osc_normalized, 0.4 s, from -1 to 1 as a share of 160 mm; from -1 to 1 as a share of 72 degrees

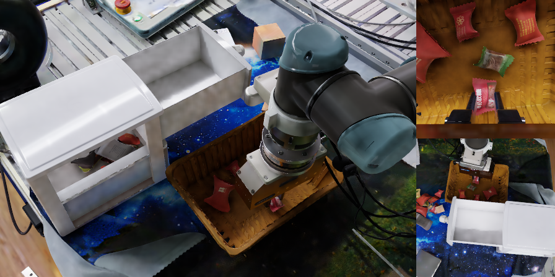R 340 53 23, 0 -1 -100, -22 -98 1, 22. Camera 123 411 724, 46 -40 -79, -65 -76 1

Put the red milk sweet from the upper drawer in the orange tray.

[-0.002, 0.000, 0.002, -0.001, -0.002, 0.000, 0.38]
